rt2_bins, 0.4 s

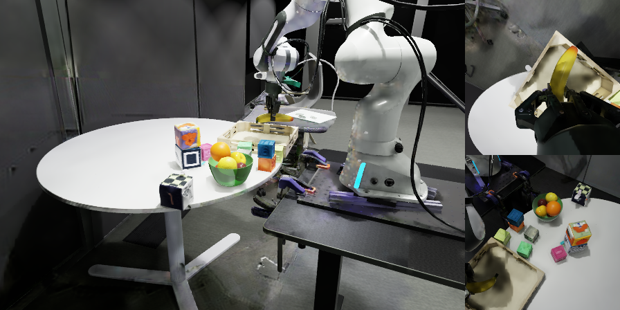R 465 -463 107, 3 1 -100, -65 76 -1, 34. Camera -56 918 511, 43 -82 -37, -89 -46 0

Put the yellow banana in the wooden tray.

0 128 127 126 128 129 128 255
